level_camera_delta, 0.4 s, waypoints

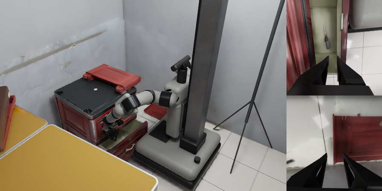R 406 1403 1701, -7 100 5, -79 -9 60, 44. L -199 1219 1254, 19 96 20, 75 -1 -66, 23. Camera 1483, 0 56 83, 100 0 0

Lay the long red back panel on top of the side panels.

R500500500500500500501 L503500503501500499501
